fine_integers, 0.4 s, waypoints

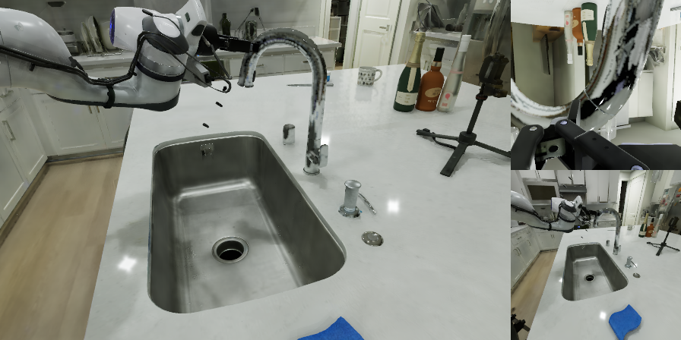R 954 4 347, 93 -31 -21, 32 95 1, 89. Camera 249 -515 474, 70 50 -51, 57 -82 -2
95382,397,34690,2943,17653,-2246,8860

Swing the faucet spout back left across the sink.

94317,1828,34318,2691,17628,-2234,8860
